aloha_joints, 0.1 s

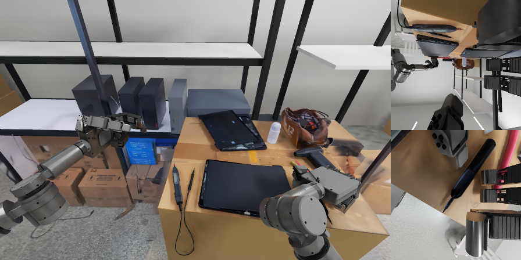R joints -88 112 -143 110 69 109 36, 401 -396 14, 0 -11 -99, 3 99 -11, 33, tips -60 -69 135, -66 -109 132, -43 -128 131, -6 -90 64. L joints -127 -49 -38 107 -165 35 -152, 552 199 186, -18 -97 15, 83 -24 -51, 53, tips -57 80 131, -66 138 125, -45 168 130, -11 105 33. Torso joints 145. Base. Camera 54 1 534, 81 -1 -58, -1 -100 0
[-2.225, -0.863, -0.669, 1.860, -2.887, 0.603, -2.652, 0.41, -0.057, 0.080, 0.131, -0.066, 0.138, 0.125, -0.045, 0.168, 0.130, -0.011, 0.105, 0.033, -1.543, 1.946, -2.495, 1.928, 1.197, 1.897, 0.621, 0.27, -0.060, -0.069, 0.135, -0.066, -0.109, 0.132, -0.043, -0.128, 0.131, -0.006, -0.090, 0.064, 0.145, 0.000, 0.000, 0.000]

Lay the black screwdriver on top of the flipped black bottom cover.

[-2.225, -0.863, -0.669, 1.860, -2.887, 0.603, -2.652, 0.44, -0.057, 0.080, 0.130, -0.065, 0.137, 0.125, -0.045, 0.167, 0.130, -0.011, 0.105, 0.033, -1.545, 1.945, -2.495, 1.913, 1.192, 1.897, 0.629, 0.24, -0.060, -0.070, 0.134, -0.066, -0.108, 0.131, -0.042, -0.126, 0.131, -0.006, -0.090, 0.064, 0.145, 0.000, 0.000, 0.000]
